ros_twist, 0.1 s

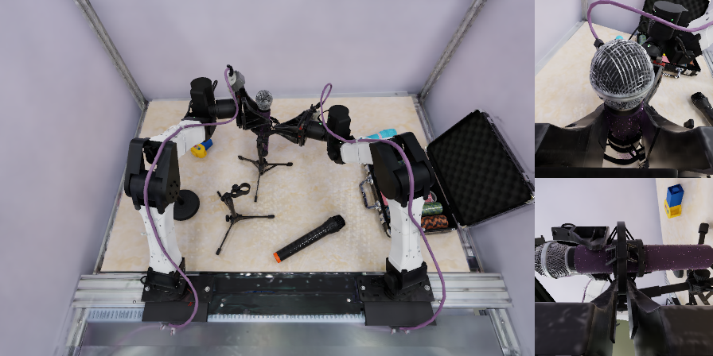R 455 9 172, 36 93 -6, -27 4 -96, 10. L 479 52 206, 14 -99 -6, -96 -15 23, 41. Camera -109 18 862, 49 3 -87, 0 -100 -4

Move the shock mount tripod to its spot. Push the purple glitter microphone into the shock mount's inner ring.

right_twist: {linear: {x: 0.000, y: 0.000, z: 0.000}, angular: {x: 0.00, y: 0.00, z: 0.00}}
right_gripper: {position: 0.000}
left_twist: {linear: {x: -0.002, y: 0.001, z: 0.005}, angular: {x: 0.00, y: 0.00, z: 0.00}}
left_gripper: {position: 0.030}
